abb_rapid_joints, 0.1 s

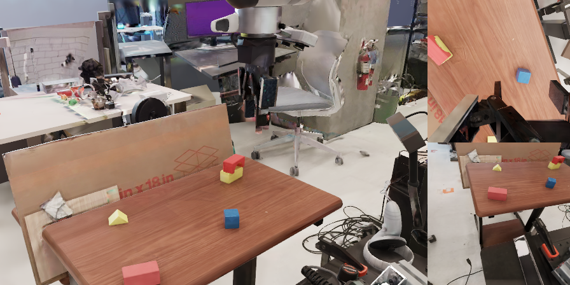R joints 9 3 -17 -126 1 127 -77, 524 -70 223, -3 1 -100, -93 36 3, 59. Camera -55 485 484, 74 -57 -37, -61 -79 0
MoveAbsJ [9.4,2.6,-17.1,-126.4,1.3,127.3,-76.9], vmax, fine, tool0;
g_MoveTo 59.4;

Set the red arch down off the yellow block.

MoveAbsJ [7.9,11.3,-17.2,-119.3,4.8,129.3,-89.4], vmax, fine, tool0;
g_MoveTo 60.0;
